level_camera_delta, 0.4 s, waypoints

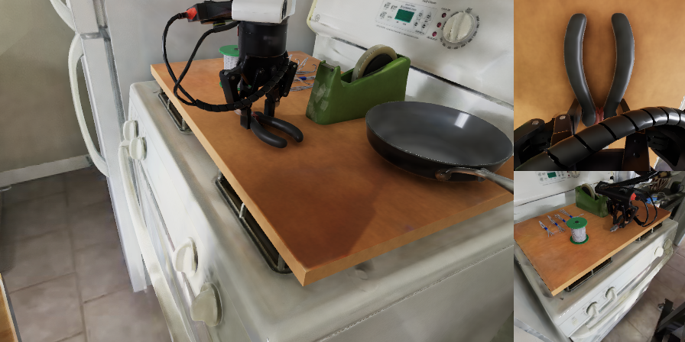R 14 259 546, -1 100 -1, -80 -1 -59, 46. Camera 336, 3 56 83, 100 -5 0

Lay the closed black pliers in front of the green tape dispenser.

R502499500500500499460
